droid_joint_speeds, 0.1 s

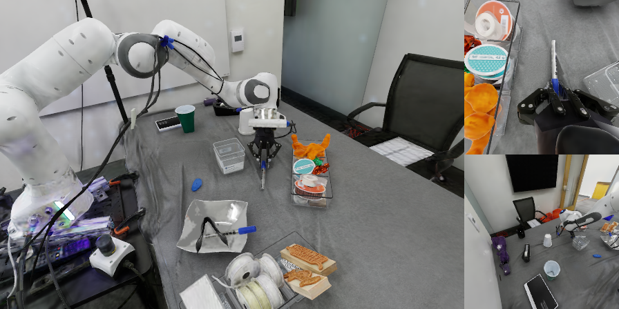R joints 6 63 -6 -67 -19 110 -45, 668 -65 17, -28 -41 -87, -83 56 0, 18. Camera 255 -726 608, 32 76 -57, 90 -43 -7

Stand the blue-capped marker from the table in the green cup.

[0.01, -0.14, 0.00, -0.09, 0.00, -0.06, -0.02, 1.00]
